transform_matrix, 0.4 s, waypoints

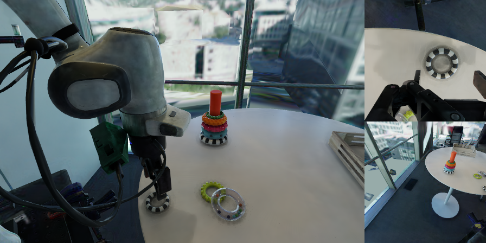R 356 -102 63, 1 0 -100, 15 99 0, 76. Camera 204 -418 428, 53 70 -48, 78 -62 -3
matrix: -0.989 0.146 0.007 0.356 0.146 0.989 -0.001 -0.102 -0.007 0.000 -1.000 0.063; gripper: 0.076

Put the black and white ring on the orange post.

matrix: -0.989 0.146 0.004 0.357 0.146 0.989 -0.001 -0.101 -0.004 -0.001 -1.000 0.009
